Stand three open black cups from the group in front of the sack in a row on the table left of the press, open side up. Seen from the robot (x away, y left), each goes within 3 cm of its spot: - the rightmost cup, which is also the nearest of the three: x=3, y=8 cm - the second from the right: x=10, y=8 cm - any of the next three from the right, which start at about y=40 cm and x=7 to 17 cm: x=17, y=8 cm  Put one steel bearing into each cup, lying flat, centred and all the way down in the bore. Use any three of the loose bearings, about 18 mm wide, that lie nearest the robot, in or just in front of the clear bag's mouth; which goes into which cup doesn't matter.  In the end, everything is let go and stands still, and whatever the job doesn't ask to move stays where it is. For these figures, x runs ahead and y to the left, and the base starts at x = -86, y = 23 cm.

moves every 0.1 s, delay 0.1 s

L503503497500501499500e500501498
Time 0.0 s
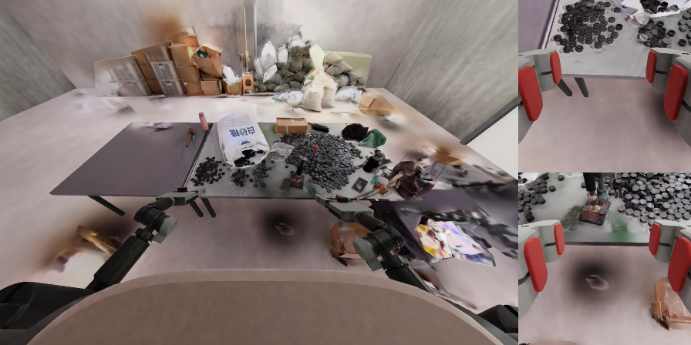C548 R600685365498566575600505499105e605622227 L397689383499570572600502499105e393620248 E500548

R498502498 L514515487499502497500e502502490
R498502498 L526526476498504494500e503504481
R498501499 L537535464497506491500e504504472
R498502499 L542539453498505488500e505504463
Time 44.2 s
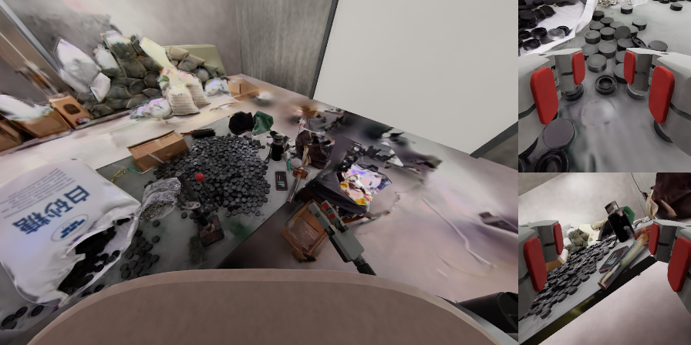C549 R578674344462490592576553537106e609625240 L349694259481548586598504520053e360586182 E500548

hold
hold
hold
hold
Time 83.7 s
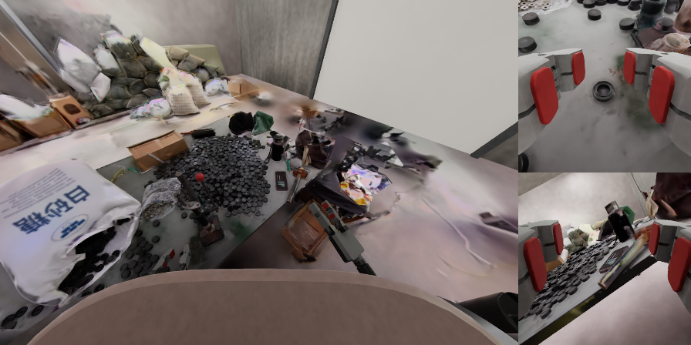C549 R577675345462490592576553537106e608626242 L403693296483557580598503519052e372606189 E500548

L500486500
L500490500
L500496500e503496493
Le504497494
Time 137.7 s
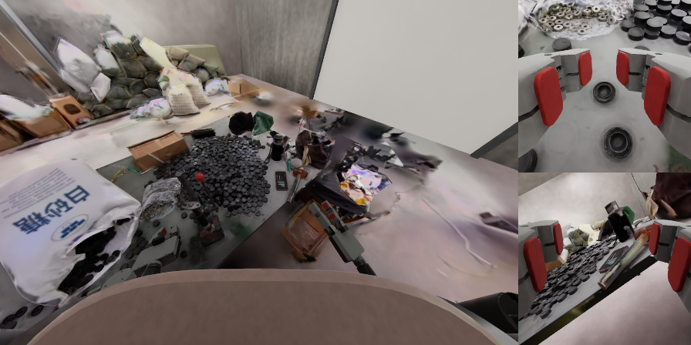C549 R577675345462490592576553537106e608626242 L378694322462557573590503544034e367618220 E500548

hold
hold
hold
hold
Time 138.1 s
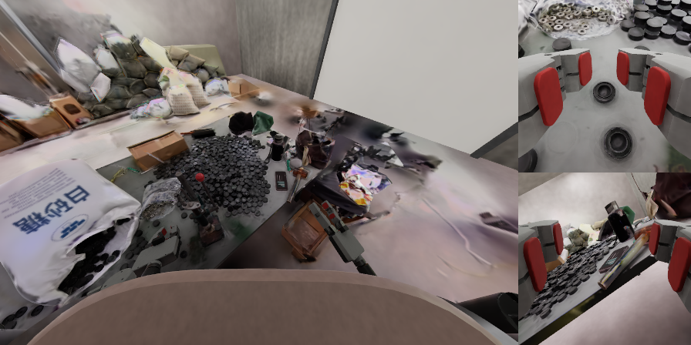C549 R577675345462490592576553537106e608626242 L378694322462557573590503544034e367618220 E500548

hold
hold
hold
hold
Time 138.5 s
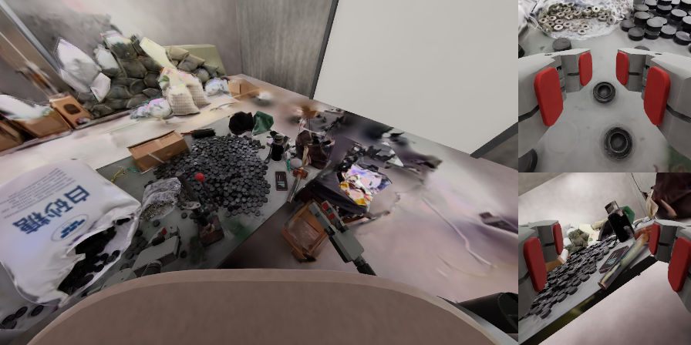C549 R577675345462490592576553537106e608626242 L378694322462557573590503544033e367618220 E500548

L500501499500500500505
hold
hold
hold
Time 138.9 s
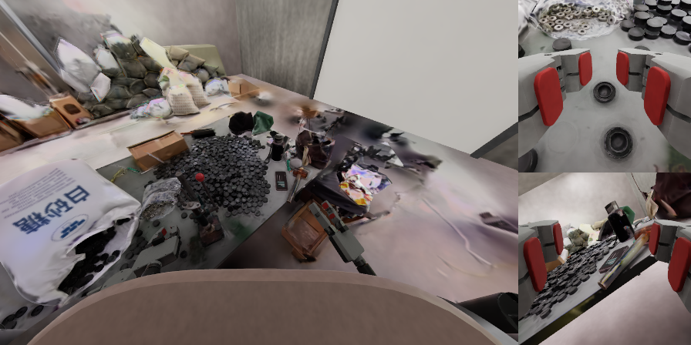C549 R577675345462490592576553537106e608626242 L378694322462557573590503544033e367618220 E500548

hold
hold
hold
hold
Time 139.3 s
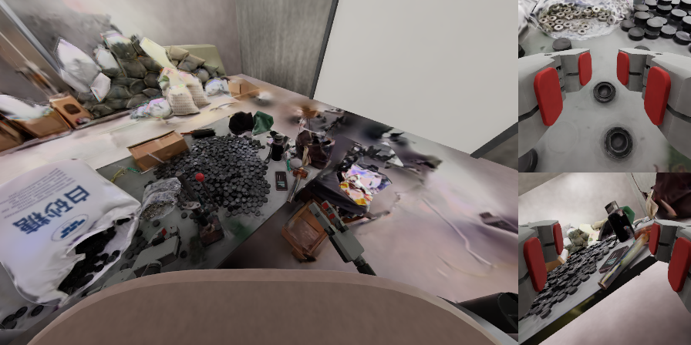C549 R577675345462490592576553537106e608626242 L378694322462557573590503544034e367618220 E500548

hold
hold
hold
hold
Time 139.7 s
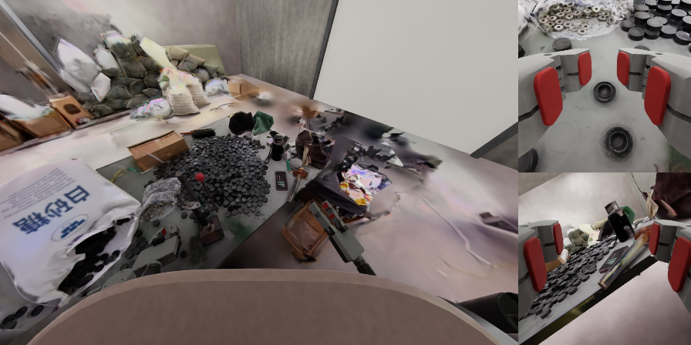C549 R577675345462490592576553537106e608626242 L378694322462557573590503544034e367618220 E500548

hold
hold
hold
hold
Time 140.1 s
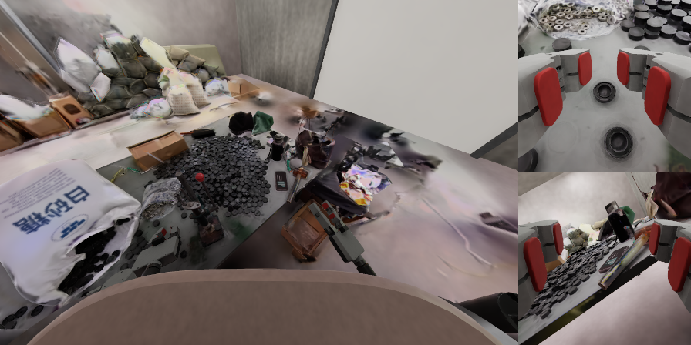C549 R577675345462490592576553537106e608626242 L378694322462557573590503544034e367618220 E500548

hold
hold
hold
hold
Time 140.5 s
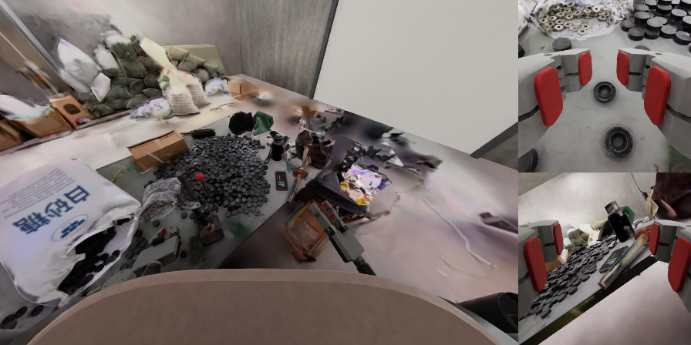C549 R577675345462490592576553537106e608626242 L378694322462557573590503544033e367618220 E500548

hold
hold
hold
hold
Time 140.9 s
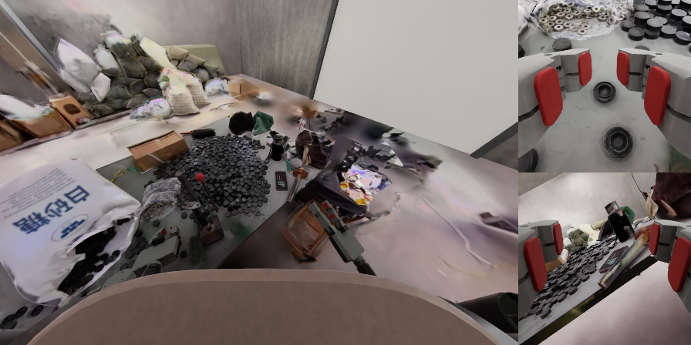C549 R577675345462490592576553537106e608626242 L378694322462557573590503544034e367618220 E500548

hold
hold
hold
hold
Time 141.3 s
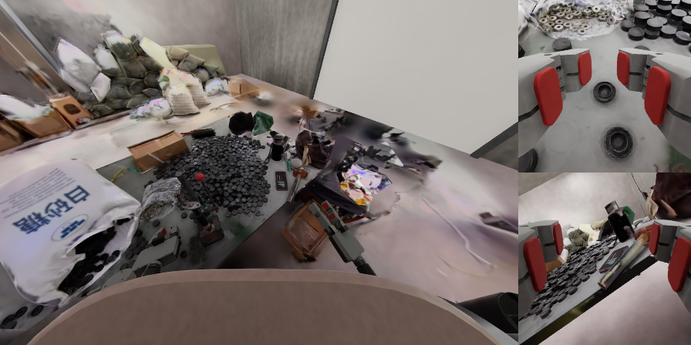C549 R577675345462490592576553537106e608626242 L378694322462557573590503544035e367618220 E500548

hold
L500500501500500500505
hold
hold
